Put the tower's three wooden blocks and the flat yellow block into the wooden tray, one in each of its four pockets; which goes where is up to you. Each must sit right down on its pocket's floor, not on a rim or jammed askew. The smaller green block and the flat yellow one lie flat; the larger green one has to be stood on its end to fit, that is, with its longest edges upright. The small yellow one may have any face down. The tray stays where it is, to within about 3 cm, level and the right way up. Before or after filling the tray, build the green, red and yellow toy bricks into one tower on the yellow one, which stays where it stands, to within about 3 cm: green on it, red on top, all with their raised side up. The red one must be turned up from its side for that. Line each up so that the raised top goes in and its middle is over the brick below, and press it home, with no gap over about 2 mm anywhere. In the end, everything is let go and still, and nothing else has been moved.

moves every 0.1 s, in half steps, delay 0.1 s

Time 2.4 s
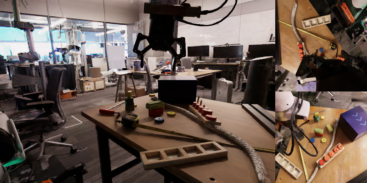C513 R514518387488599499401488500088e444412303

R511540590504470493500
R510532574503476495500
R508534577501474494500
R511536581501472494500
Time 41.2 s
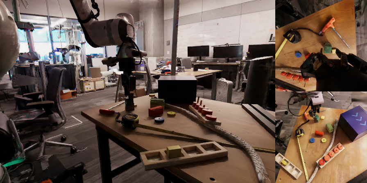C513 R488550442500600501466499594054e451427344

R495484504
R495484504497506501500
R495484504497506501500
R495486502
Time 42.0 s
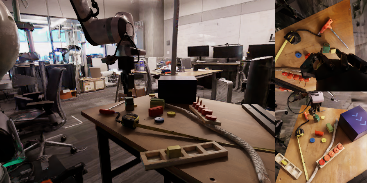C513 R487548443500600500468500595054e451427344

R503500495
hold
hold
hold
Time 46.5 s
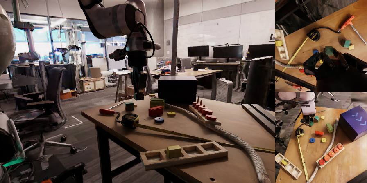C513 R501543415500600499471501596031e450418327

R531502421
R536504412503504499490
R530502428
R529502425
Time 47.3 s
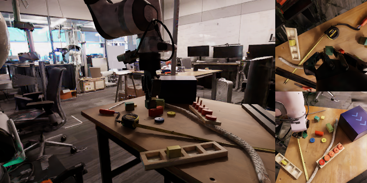C513 R511545393499600499474501597031e450415317

R533502422501502498490
R537502415
R531502430
R532500428503504499490
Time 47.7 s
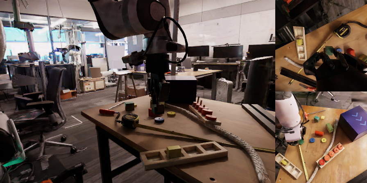C513 R516546382499600499475501597031e450414312

R534502425
R539502414
R532502428
R533502427501502498490
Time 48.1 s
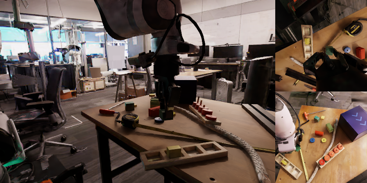C513 R521547371499600499476501597031e450413308

R534502425501504498490
R537502418
R533500431
R531506435
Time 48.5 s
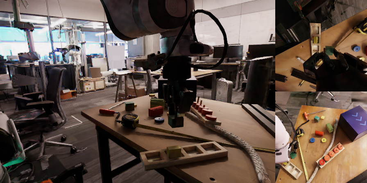C513 R526548360499600499478501598031e450413305

R530510441
R528512444502502496490
R526512448
R524510456
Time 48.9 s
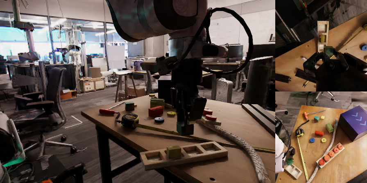C513 R529550352499600499479500598031e450413303

R516508470
R513512480
R511516488
R510520490
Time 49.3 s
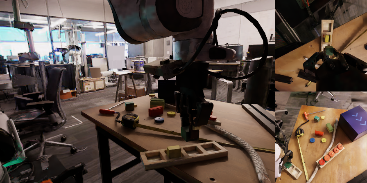C513 R530551349499600500479500598031e451413303

R512524491
R512526491
R514526491
R514522491
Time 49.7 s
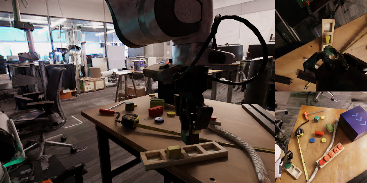C513 R530554349500600500478500598031e452413304

R513516493
R512510495
R512508495
R512506495
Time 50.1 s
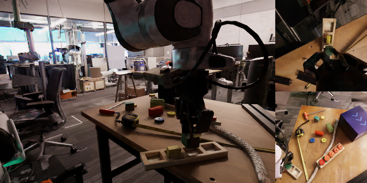C513 R531555348500600499478501598031e453414305

R509506496
R507504499
R504502502
R503500504
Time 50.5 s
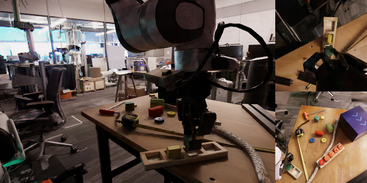C513 R531556347500600500479500598031e453414306

R503498504
R503498504
hold
hold
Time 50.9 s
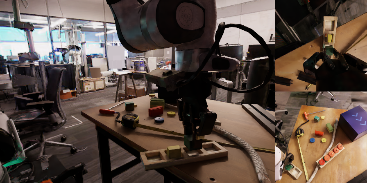C513 R532556348501600500479500598031e454414306

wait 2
R497510501
R497518501
R497522501
R500518500
R500512500
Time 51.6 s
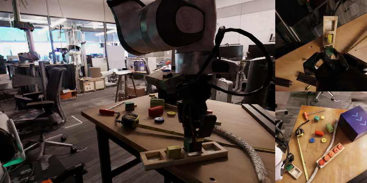C513 R532558348500600499479500598031e455414307

R500506500
hold
hold
hold
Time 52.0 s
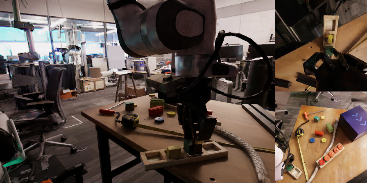C513 R532559348500600499479501598031e455415308

R499506502
R497512501
R497518501
R496522498
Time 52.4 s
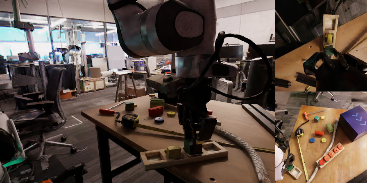C513 R532559348500600500479500598031e456415309

R496520498
R496514498
R496508498
R496508498
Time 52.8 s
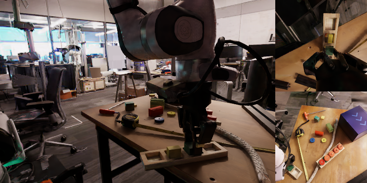C513 R532561348500600500479500598031e457415310

R496508498
R496508498
R496508498
R496508498
R496508498
R496508498500498500514
R496508498500498500512
R496508498500498500512
R496508498500500500506
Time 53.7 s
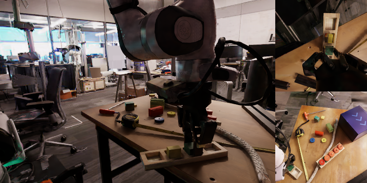C513 R532561348500600500478500598043e457415310

R496504500
R496504500
R496504500
R496504500
R496504500
R496504500
R496504500
R496484500
R496464500
R489434512500500496500
R482408525503500490500
R468416546502500488507
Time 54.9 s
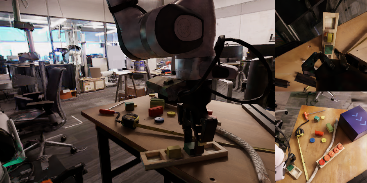C513 R533557350503600501477500597043e455414308

R453434561503500486507
R442458569501500485505
R452476547499502490500
R457484550500502487500
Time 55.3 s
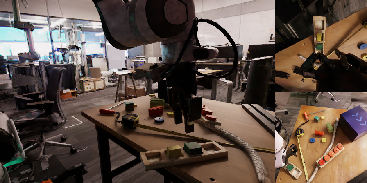C513 R527550361509600503476499597050e449413304

R463486555501502485500
R461486568503502481500
R469486549503502486500
R469486554503502486500
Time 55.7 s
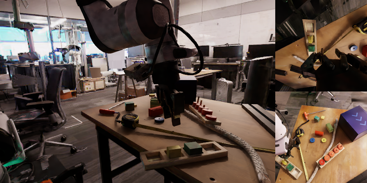C513 R521550371516599505476499597050e448413305

R471486557502502483500
R467486571503502481500
R474490552501502485500
R474492556501502485500
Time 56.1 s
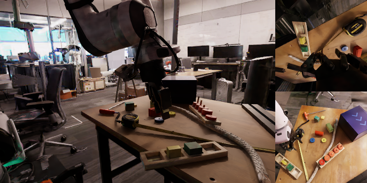C513 R516549381523597507475499597050e447413307

R479492564502502483500
R476492578503502481500
R486492560501502485500
R486492565501502485500
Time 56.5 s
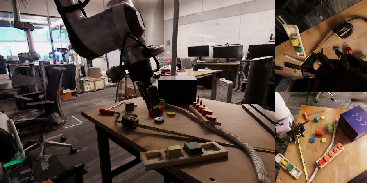C513 R510549390529595509474499597050e446413310

R485492569502502483500
R481490581501502480500
R489492562501502485500
R488492564501504482500
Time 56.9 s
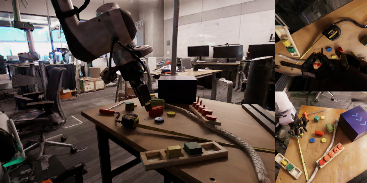C513 R505549401534593512473498596050e447414314

R492490566500504479500
R486488577499504477500
R493486560499504481500
R493486564500504479500
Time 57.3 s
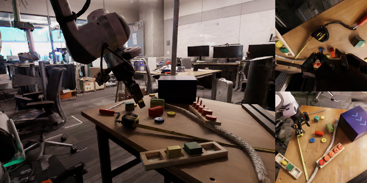C513 R499549411539591514472498596050e448415320

R495486568501504478500
R491484579500504475500
R498486563500504479500
R497486569501504478500
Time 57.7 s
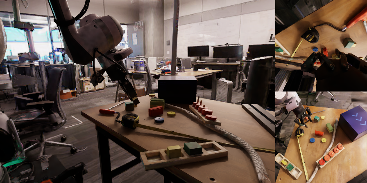C513 R494548421544588515471498596050e448417325

R497484573502504476500
R492482582504504472500
R498482567503506477500
R500486564503506477500
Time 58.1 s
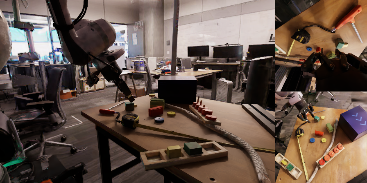C513 R490548430550585516471499596050e448419331

R504488559504504480500
R507488558504504480500
R507488554504504480500
R509486546504504480500
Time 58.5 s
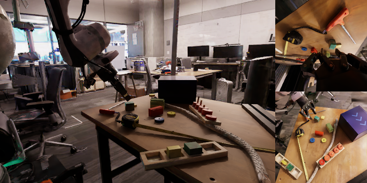C513 R487549438554583517470499596050e447422337

R515484535503504481500
R518488526502504483500
R522492519501506485500
R525496513503506486500
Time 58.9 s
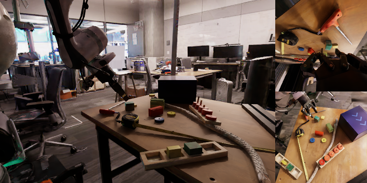C513 R485551441556581518470500595050e447424340

R523496512503504486500
R523498512504504484500
R523494512504504484500
R523488512503504486500
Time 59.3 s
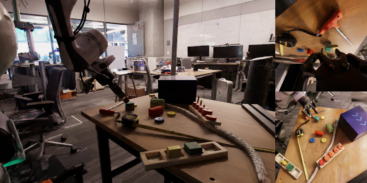C513 R485554442557580518471500596050e448425342

R524482511503504486500
R527478510503504486500
R525476509503504486500
R525476509502504488500
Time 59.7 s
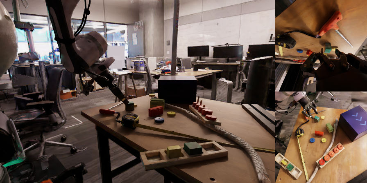C513 R486554442558579518471500596050e448426343

R520480509503504490500
R513486505501502494500
R509494500
R504498497
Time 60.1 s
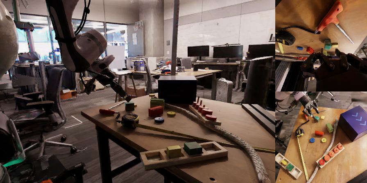C513 R488552443562577517472500596050e447426344

hold
hold
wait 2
R498518499500494500500
R499534497500486500500
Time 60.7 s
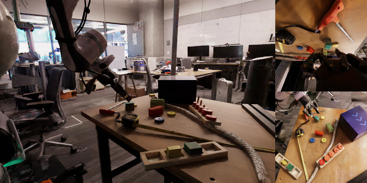C513 R488552443562576518472501596050e447426344

R497548496502482501500
R494558494502482505500
R493554496501486507500
R490546497501490507500
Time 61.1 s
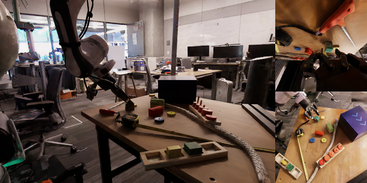C513 R489558443562575522465502594050e448428346

R490530501502494505500
R490518501502496505500
R491510504503496506490
R491504504503498506490
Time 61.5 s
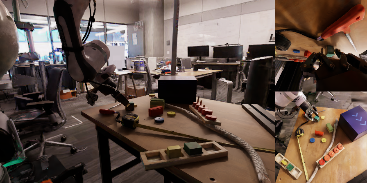C513 R489561442562575523463502593048e449429348

R493504505503498506492
R491504504503498506500
R495504502
R496502500
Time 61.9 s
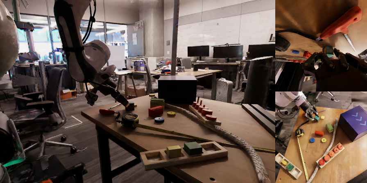C513 R488562443560576524463500593039e449429348

hold
hold
R500502496
R500502496
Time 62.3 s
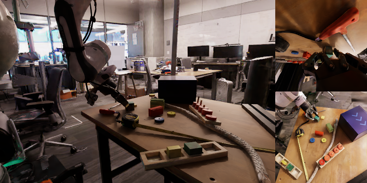C513 R488562443560577524462500593039e449429348

R502500496498500499461
R501500498500500500461
R501498498500500500464
R501498498500500500473
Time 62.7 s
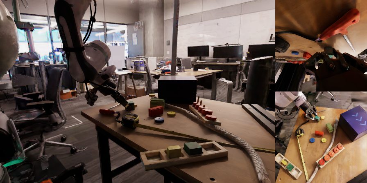C513 R488562443560577524462500593027e449429347

R501498498500500500474
R501498498500500500474
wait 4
R498474499498500504490
R498450499
R503412490491502516490
R505382478487502529490
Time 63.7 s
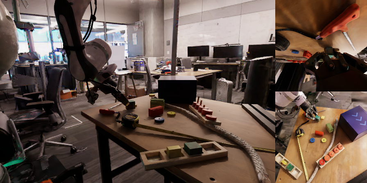C513 R489558443558578523463500593027e449427344

R518398453486502535490
R531424430486502535490
R536460412486502535490
R532486406486500535490
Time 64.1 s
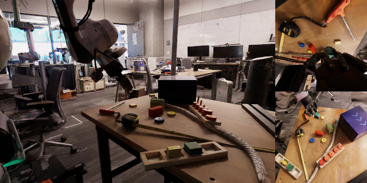C513 R495545436545588516466500594027e450421333

R530498410486500534490
R530500411488500535490
R517500434490500527490
R518498437493498526490
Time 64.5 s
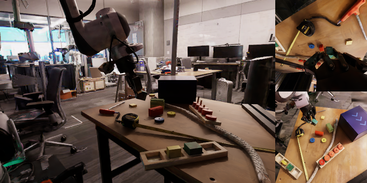C513 R502545423530595509468501595027e451418326

R519498435492498527490
R525498425490500531490
R521496436491500525490
R523496433488500526490
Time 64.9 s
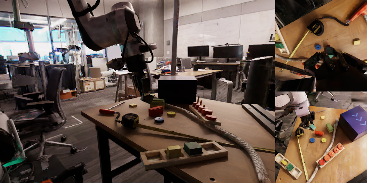C513 R508545413518598507469499595027e452417322

R523496428488500530490
R527496421486502534490
R520494438489500528490
R523492440491500529490
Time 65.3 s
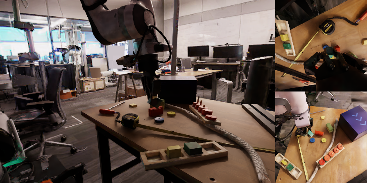C513 R514546401506600502471500596027e453416320

R523492440490500531490
R529492434490500535490
R524492452493500530490
R526494452492500532490
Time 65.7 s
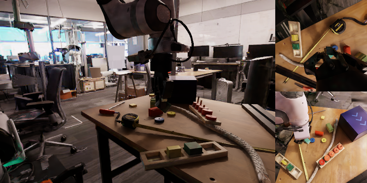C513 R520545390494600498473501596027e455416318

R527498451493500535490
R532500445491500538490
R528502461494500533490
R531502460495500534490
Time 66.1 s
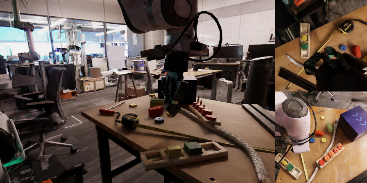C513 R525545379482598493474502597027e459417318

R531502460494502536490
R535500451494502540490
R530500466495502534490
R535500464497500535490
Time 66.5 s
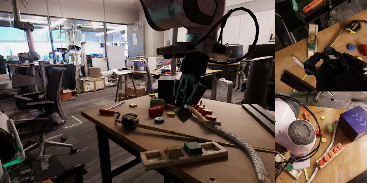C513 R531545368469595490476502597027e466420319

R534500462496500537490
R539498453496502541490
R533498468498502533490
R535506473498502533490
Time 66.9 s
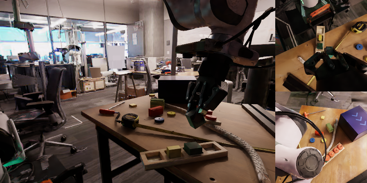C513 R537545358456589487477503597027e473424320

R529512479499500531490
R526514482499500531490
R523514487500502530490
R520510493501502528490
